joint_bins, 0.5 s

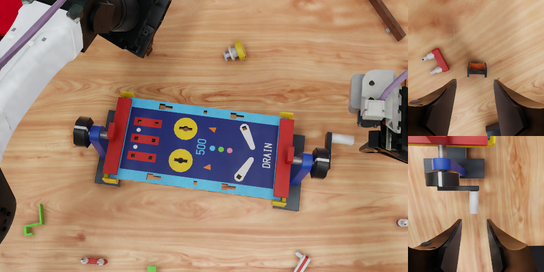R joints -1 92 72 -64 -40 -83, 303 -231 136, 9 64 -76, 99 -12 2, 33. L joints -20 130 108 -38 6 12, 500 118 65, 43 -26 -86, -53 -84 -2, 50. Camera 148 -1 755, 24 0 -97, 0 -100 0

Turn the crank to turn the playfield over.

138 131 114 156 129 144 97 128 132 122 140 128 129 143
